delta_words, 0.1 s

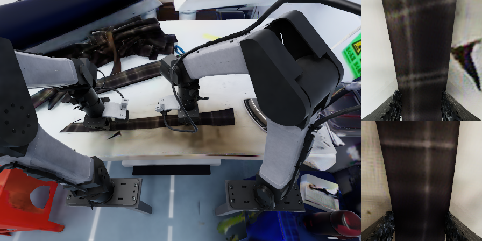R 15 549 334, 0 100 0, -5 0 100, 48. L -271 549 310, 0 100 0, 5 0 -100, 38. Camera 562, -1 86 51, 100 2 0

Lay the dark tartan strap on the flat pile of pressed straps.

R right 3 up 31 near 2 tipright 1 close 11 L up 33 near 3 tipnear 1 close 10
